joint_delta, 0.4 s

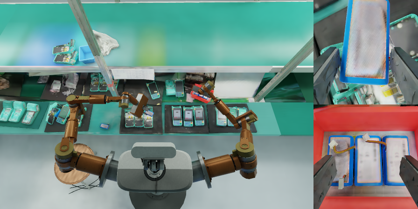R joints 144 -65 -120 -86 23 101 65, 627 -369 107, 52 -26 -82, -46 -89 0, 46. L joints 20 69 -16 -103 -73 65 24, 429 81 132, 2 -41 -91, -91 36 -18, 36. Camera -137 -21 1327, 46 2 -89, 1 -100 -1

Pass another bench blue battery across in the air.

R500500500500500500500499 L481516510498503510503489
